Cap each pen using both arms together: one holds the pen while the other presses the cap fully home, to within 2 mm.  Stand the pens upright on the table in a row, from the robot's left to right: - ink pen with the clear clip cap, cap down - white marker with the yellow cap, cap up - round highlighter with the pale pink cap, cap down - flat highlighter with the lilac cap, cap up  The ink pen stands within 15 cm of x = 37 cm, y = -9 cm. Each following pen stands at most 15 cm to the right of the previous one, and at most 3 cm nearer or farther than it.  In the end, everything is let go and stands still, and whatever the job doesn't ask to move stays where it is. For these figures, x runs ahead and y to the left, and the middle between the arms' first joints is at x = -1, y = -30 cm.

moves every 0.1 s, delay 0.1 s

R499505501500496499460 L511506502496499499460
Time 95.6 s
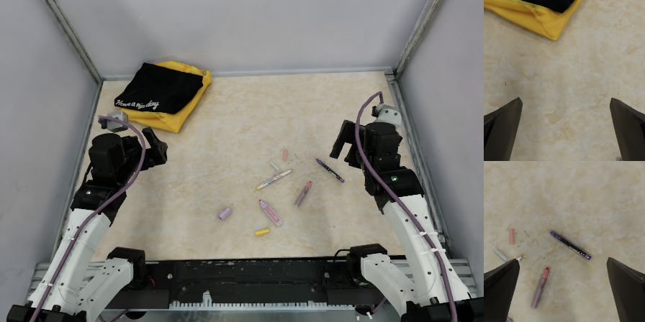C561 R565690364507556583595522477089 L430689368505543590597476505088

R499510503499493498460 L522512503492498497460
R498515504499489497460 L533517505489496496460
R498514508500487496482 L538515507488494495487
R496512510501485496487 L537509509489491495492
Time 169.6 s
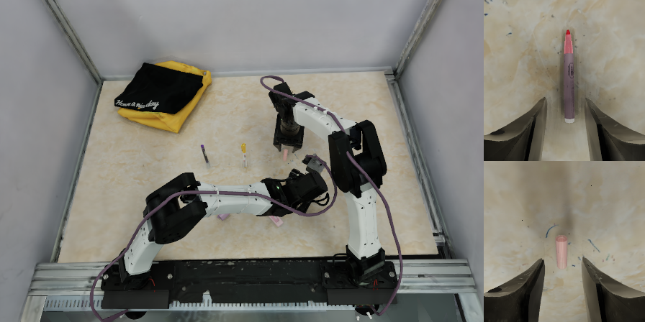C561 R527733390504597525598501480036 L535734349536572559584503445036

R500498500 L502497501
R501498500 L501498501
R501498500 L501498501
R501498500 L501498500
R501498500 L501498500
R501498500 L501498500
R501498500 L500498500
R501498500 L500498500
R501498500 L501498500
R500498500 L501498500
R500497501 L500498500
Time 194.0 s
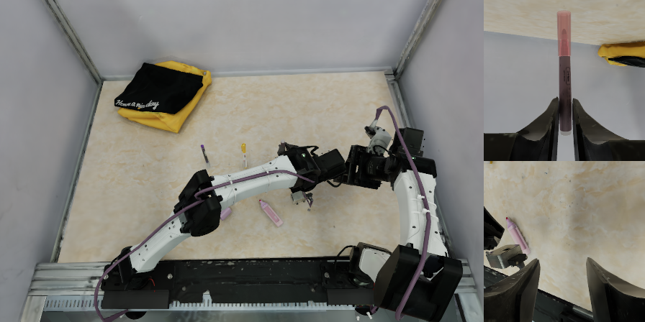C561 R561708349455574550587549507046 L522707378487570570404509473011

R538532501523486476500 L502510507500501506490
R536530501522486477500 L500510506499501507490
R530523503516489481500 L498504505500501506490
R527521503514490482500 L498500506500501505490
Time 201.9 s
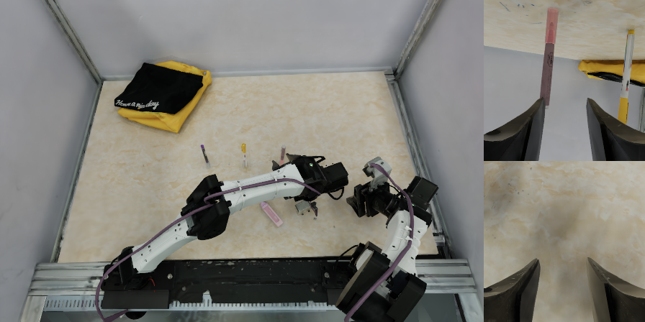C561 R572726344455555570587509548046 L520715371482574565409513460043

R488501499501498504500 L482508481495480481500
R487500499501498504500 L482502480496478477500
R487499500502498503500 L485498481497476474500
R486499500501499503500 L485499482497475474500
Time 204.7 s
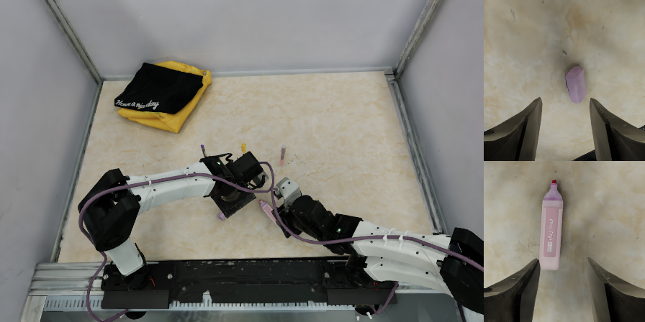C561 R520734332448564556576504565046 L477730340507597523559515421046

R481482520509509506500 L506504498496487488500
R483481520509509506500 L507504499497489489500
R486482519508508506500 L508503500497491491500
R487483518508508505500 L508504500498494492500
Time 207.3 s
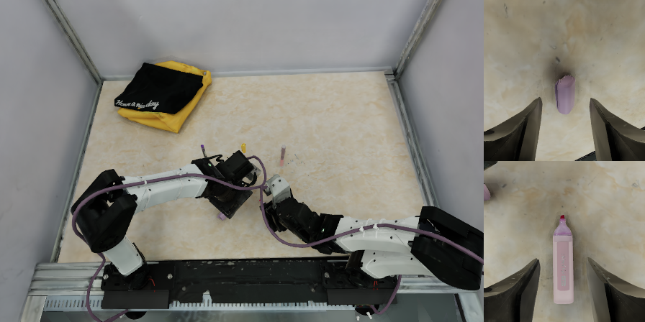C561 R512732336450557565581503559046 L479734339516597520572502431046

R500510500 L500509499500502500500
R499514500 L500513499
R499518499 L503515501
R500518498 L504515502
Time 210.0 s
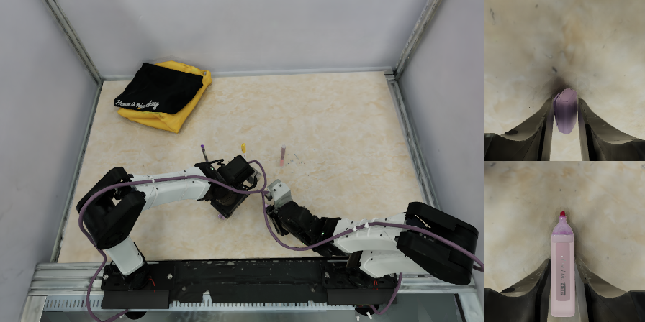C561 R514737335451560563580502560023 L479738339516597519571502430022

R484430505507504520490 L500424512510484490490
R483429505507505523490 L501417516512480488490
R481431505507505523490 L501419521513478489490
R480431507508506524490 L498424522512477490490
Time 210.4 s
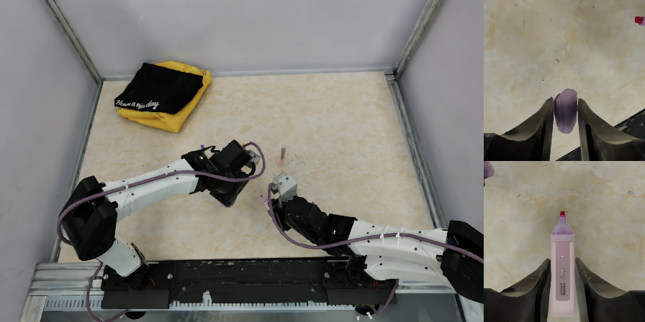C561 R512723335444551566580510560023 L483719343524593529578499437022

R480430508509507526490 L497427524511476490490
R478428509510508528490 L496427525511475489490
R477426510510508530490 L497427526512475488490
R475422511511509532490 L498427526513475488490
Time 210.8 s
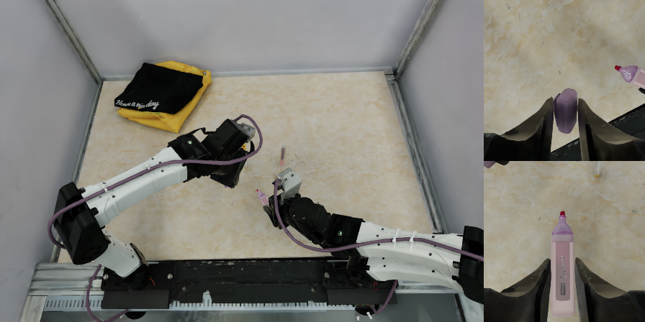C561 R509714334440541569579519558023 L486701350527587542588496452022

R480430511510508528490 L495446518510480491490
R480430511510508529490 L495451517510480492490
R481431511510508531490 L495457518510479492490
R479430511510508533490 L497453519511476490490
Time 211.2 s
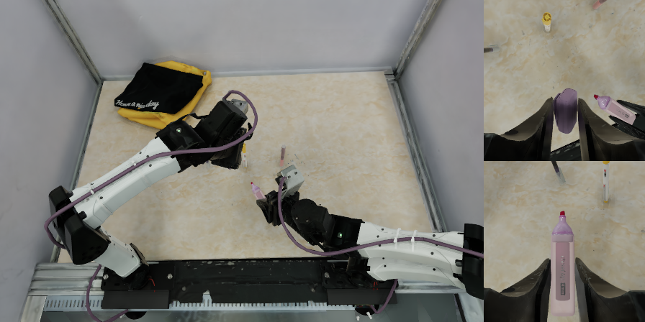C561 R504705335438528573578528556023 L489686356528579554594490466022

R479430510510507535490 L501451521513475488490
R481434510510507536490 L500458516514474487490
R484437509510507536490 L500465512514475487490
R489445508510507533490 L500474506513477488490
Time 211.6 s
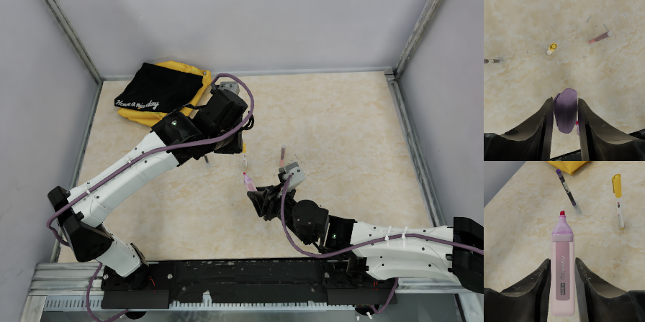C561 R498696338437511577574539555023 L490676362523571566597484483022

R494450507509506531490 L500475505513479487490
R497452506507505527490 L499480502511483489490
R499454506506504523490 L497485499509486491490
R500458505505503519490 L495486497508490493490
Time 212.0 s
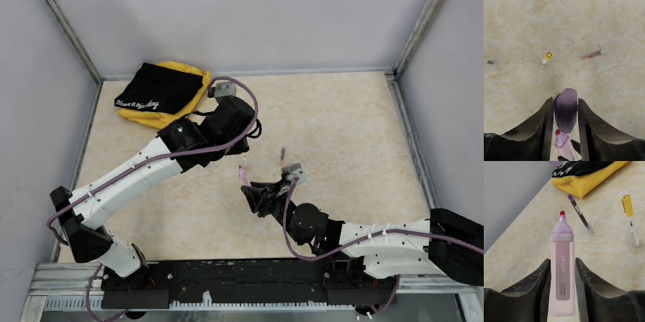C561 R495691339439498579569548555023 L493674363518565574597478496022

R501464504504503516490 L494484498507492494490
R501469503503503513490 L493481499507493494490
R501471502503502512490 L492479500506494494490
R502473502502502511490 L492480500506495495490
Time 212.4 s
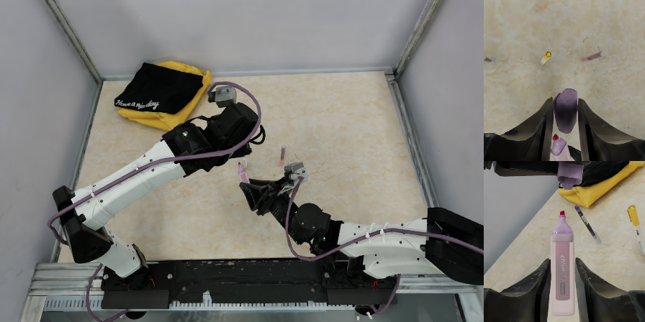C561 R494688340439493579566551555023 L493675362516564575597477499022

R502473502502502511490 L492480499506496495490
R501475501502502510490 L492480499506496495490
R501477501502502509490 L493482499505496496490
R501480502502501507490 L495488499504497497490
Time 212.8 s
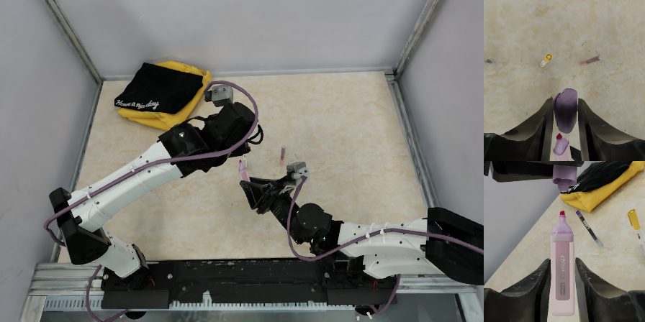C561 R495685340441490580565553555023 L492672362516561578597474501022

R500486500502500504490 L498497501
R499493499 L501503501
L501505501
R498504500 L502505500
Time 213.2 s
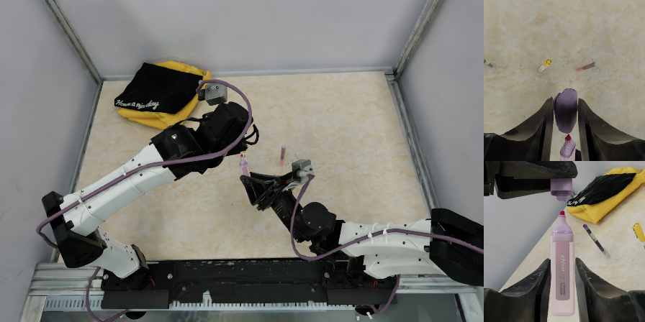C561 R495680341443484580561557555023 L491669362515558580596472502022

R498504500 L502504500
R498504500 L502503500
R499505500 L502504500
R499505500 L502503500
R499505500 L502503500
R499505500 L502503500
R499505500 L501503500
R499504500
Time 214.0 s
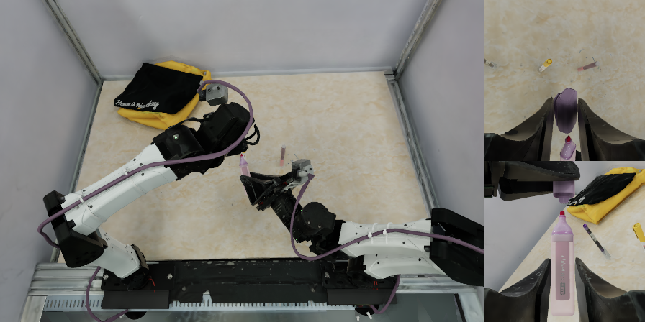C561 R495680341443485580562556555023 L491670363515558580596473502022

R500503500
hold
hold
hold
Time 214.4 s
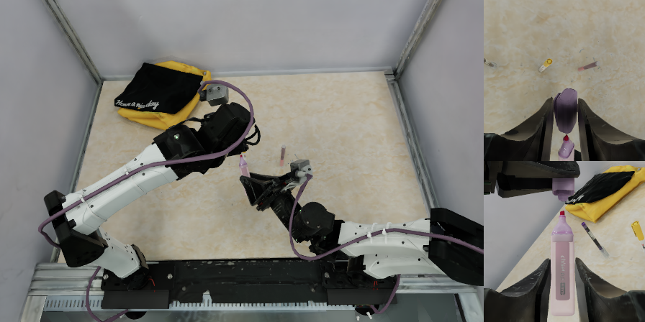C561 R495681341442485581563556555023 L491670363515559580596473502022

L500501496500502499490
L500503494500503499490
L501504491500503499490
L501499490501503498490
L501493489502502496490
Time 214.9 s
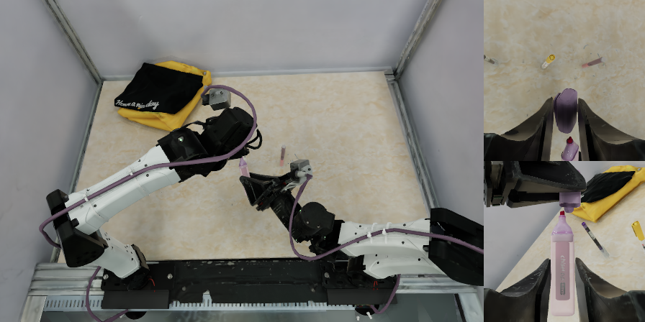C561 R495681341442485580563555555023 L492674362514560579597475502022

L500492490502501496490
L499493491502500496490
L498493494501500497490
L498493496501499497490
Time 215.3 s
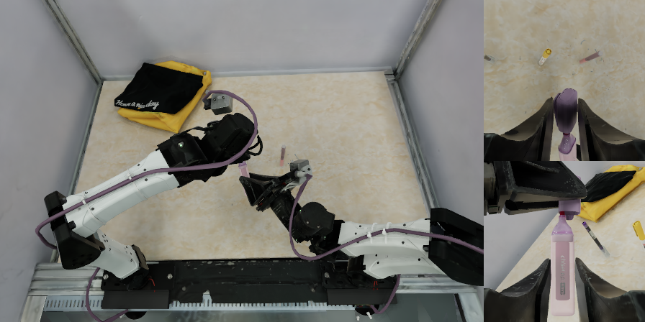C561 R494681341442486580562555555023 L493675359516560578597474499022

L497492499501499497490
L497492499501499497490
L497492499501499497490
L497492499501499497490
L497492499501499497490
L497493499
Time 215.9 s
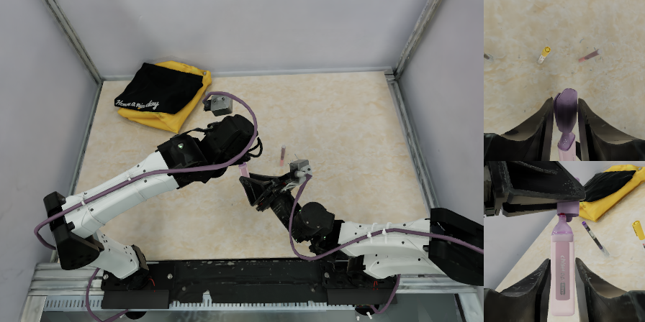C561 R494681341442486580562555555023 L493674358517560579596473499022

L498496500
hold
hold
L500502501
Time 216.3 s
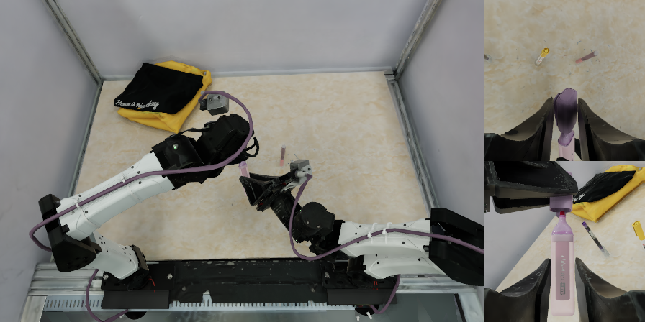C561 R495681341442485580562555555023 L492672358518558579596471499022

L500502501
L500502501
L500502501
L500502500
L501502500
L501502500
L500502500
L500503500501499501490
L500505499
L500505498
L501502497
L502500496
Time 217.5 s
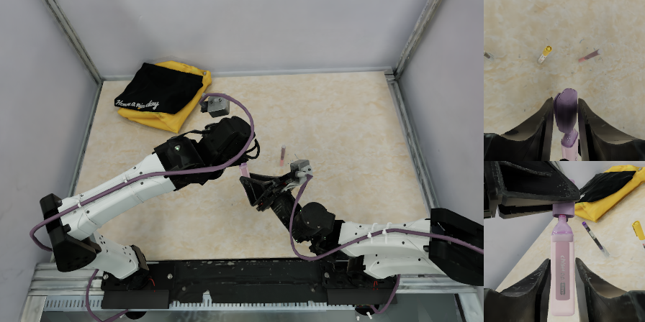C561 R495681341442485580562555555023 L492675358517559579596473500022

L501501495
L501502493
L501502492
R500499500 L501503490
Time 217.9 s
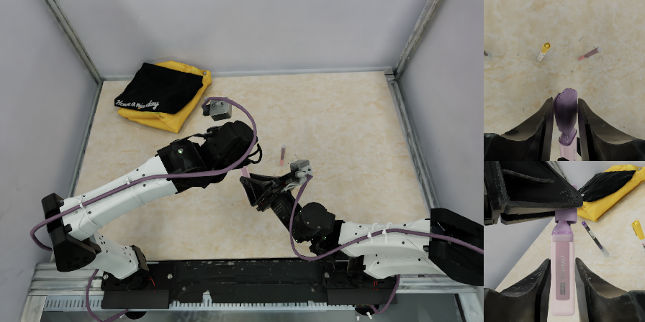C561 R495682341442486580562555555023 L493676357517559579596473500022

R499497500 L501504487
R500494501500501503490 L502506485498502500490
R501490502501502504490 L502509484496504501490
R502487503501502505490 L503511482494506502490
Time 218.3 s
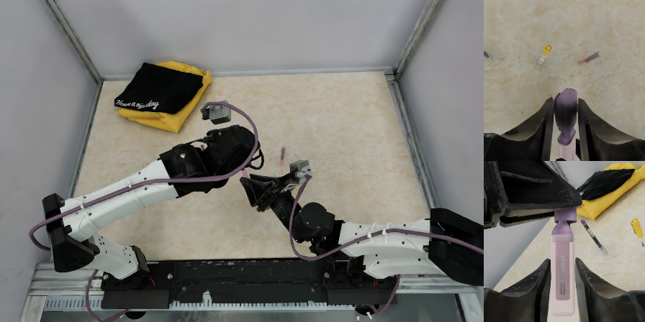C561 R495682341442486580563555555023 L493676356514556582596472502022

R503483504501503507490 L503514480492507503490
R503484504501503507490 L503514480492507503490
R502484503501502507490 L503514481493507503490
R502484503501502506490 L503514481493507503490
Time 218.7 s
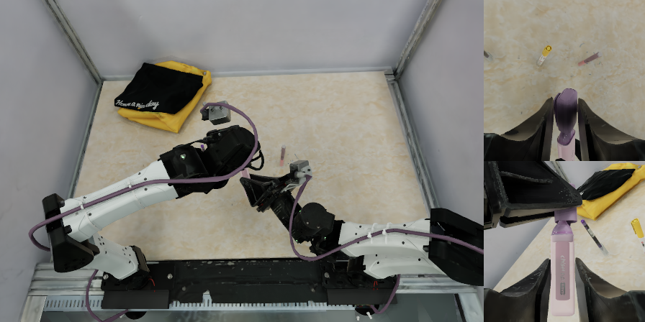C561 R495682341442486580563555555023 L493676356514555582596471503022

R502484503501502506490 L503513481493507503490
R502484503502502506490 L503513481493507504490
R502483503502502507490 L503513481493507504490
R502483503502502507490 L502513482493507504490
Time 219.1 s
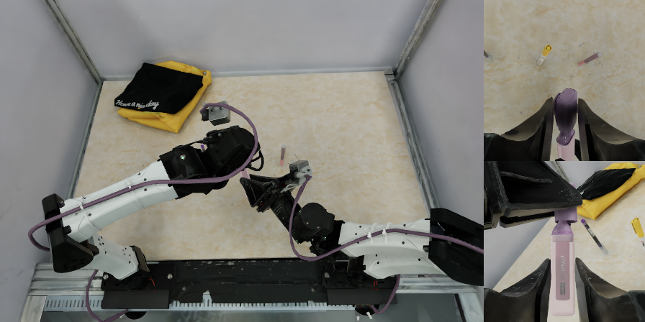C561 R495682340441487580563555555023 L493676356514555582596471503022

R502484503501502507490 L502513483492506503490
R503484503501502506490 L503514484492506503490
R503485503501502506490 L503515484492506504490
R501487502501501505490 L502512490494505503490
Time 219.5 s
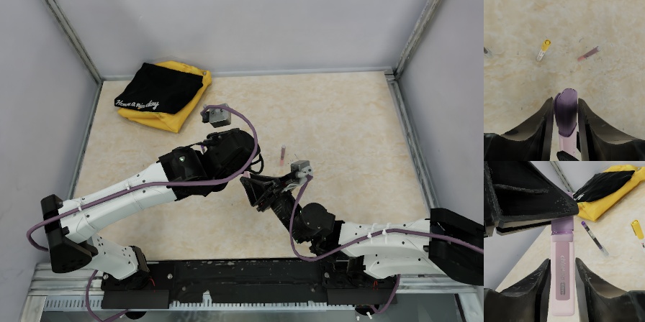C561 R495681341442485580562556555023 L493677354516557581596472501022

R501488502501501504490 L501510493495503503490
R501488502501501504490 L501509494496503502490
R500489502501501504490 L501509494496503502490
R500492501501500503490 L501507496497503502490
R499495500501500501490 L500505498497502501490
R499498500 L501506498498502502490
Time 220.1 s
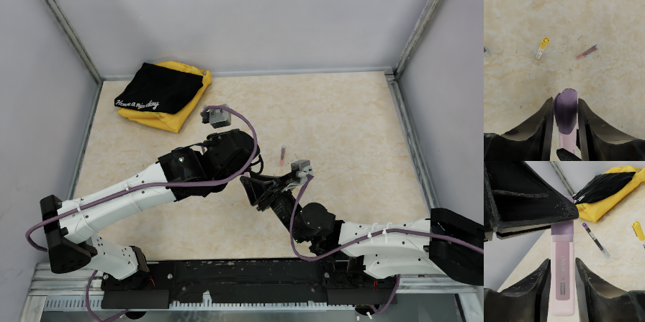C561 R495681341443485580562556555023 L493676353516557581596471501022

R498501499500499499490 L500504500498501501490
R497504498 L500502502499500501490
R497505498500499498490 L499502502
R497505498 L499501502500500501490
R497506498500498497490 L499501502
R497506498500498497490 L499502502
R497506498500498498490 L499502502
R497506498500498497490 L499502502
R497506498500498497490 L499502502
R497506498500498497490 L499502502
R497506498500498497490 L499502502
R497506498 L499502502
R498506498 L499502502
R498505498 L499502502
R498505498 L499501501
R498505498 L499501501
R498505498
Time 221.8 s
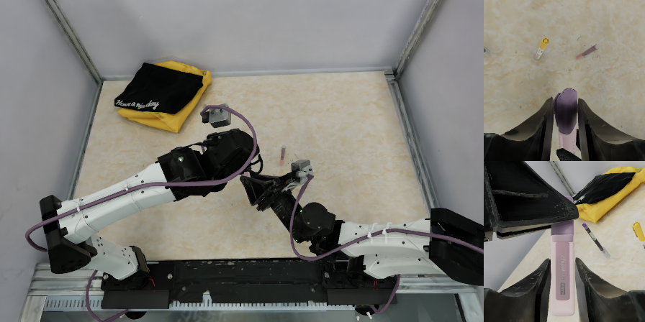C561 R495680341443485581562556555023 L493676354517557581596471500022

R498505498
R498505498
R498504498
R499504499
R499504499
R499503499
R499503499
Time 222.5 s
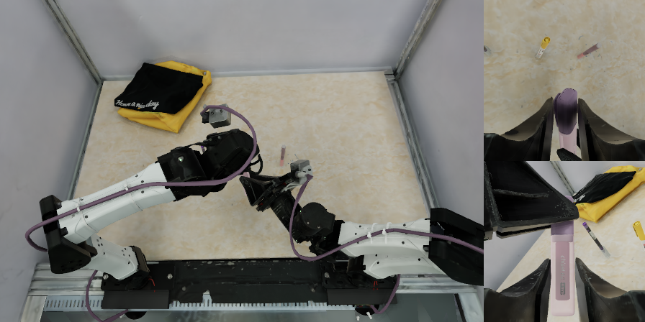C561 R495681341442485580562556555023 L493676353517557580596472500022

R499503499 L501499502
R499503499 L501499502
R499502499 L501499502
R499502499 L501498502
R500502499 L501498502
L501498502
L501498502
L501498501
R500501500499500500523 L501498501
R500501500499500500523 L501498501
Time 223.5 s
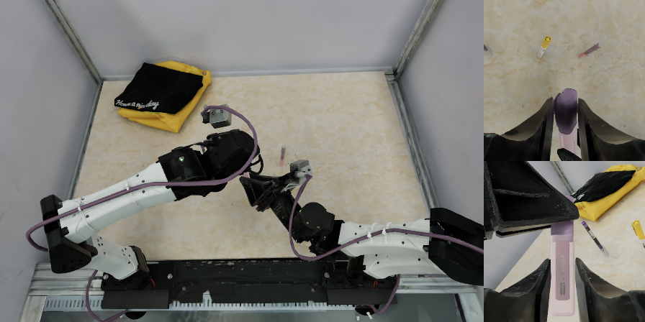C561 R494681341442486580563555555023 L493677353516558580596472501022

R505502493499500500522 L501498501
R512508486 L499493502502498498490
R516512489498502498500 L504493506502502498490
R516515493497502497500 L509497509502506500490
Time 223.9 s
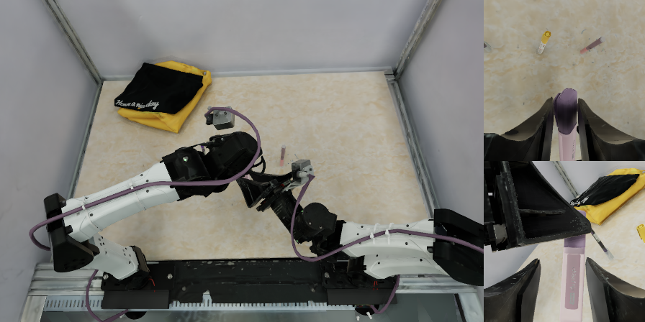C561 R495678339441482579559557557045 L494679353516560579597474500022

R525524512495505494500 L509501511503511501490
R532532524492506491500 L508505512505515501490
R534535527491506490500 L505506512505514501490
R534533524491503491500 L505499510507514499490
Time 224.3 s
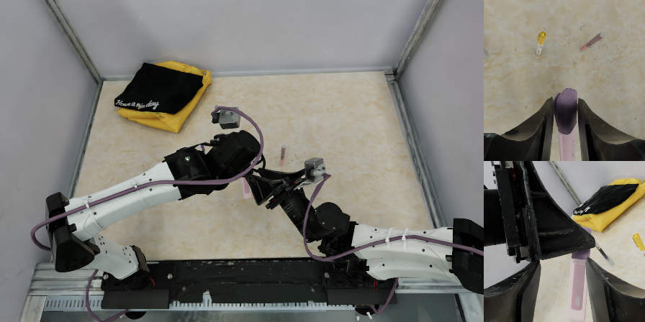C561 R501675341444480580559558556045 L495683355521560577597478491022

R534526523493502493500 L504493506509515499490
R532530522492500491500 L505488507511514496490
R531530517492498490500 L510486511514513493490
R530530513492495490500 L515485516516512492490
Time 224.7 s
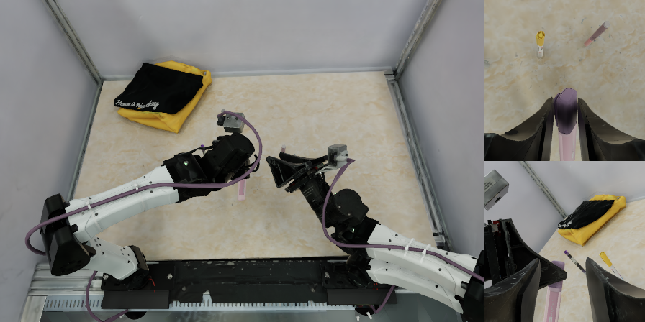C561 R514672350450478584562559552045 L494689356528560575596484477022

R527527510492494490500 L519485517517511491490
R527519506492494491500 L530487520519510491490
R525514501492492492500 L539487524522509489490
R520508498492492494500 L540487524521507489490
